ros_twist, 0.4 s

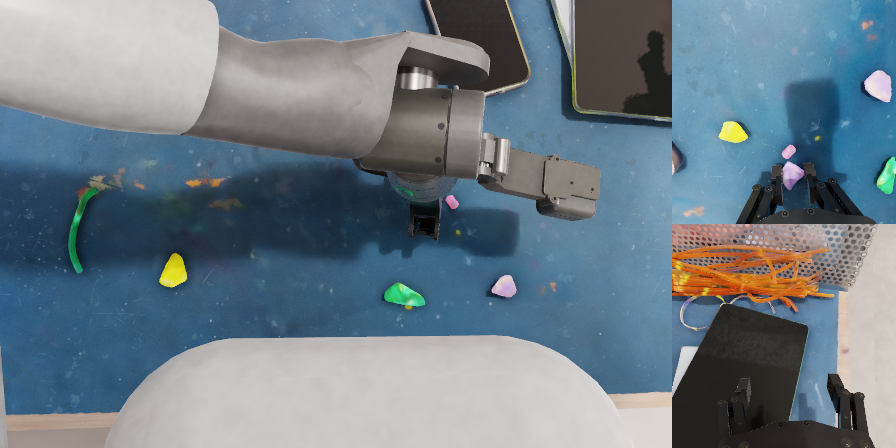R 474 -324 112, 79 23 -57, 27 -96 -1, 72. L 279 -38 14, -1 -9 -100, -99 11 0, 21. Camera 125 10 858, 15 5 -99, 2 -100 -4

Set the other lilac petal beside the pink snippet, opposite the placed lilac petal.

right_twist: {linear: {x: 0.000, y: 0.000, z: 0.000}, angular: {x: 0.00, y: 0.00, z: 0.00}}
right_gripper: {position: 0.072}
left_twist: {linear: {x: 0.000, y: 0.000, z: 0.000}, angular: {x: 0.00, y: 0.00, z: 0.00}}
left_gripper: {position: 0.034}
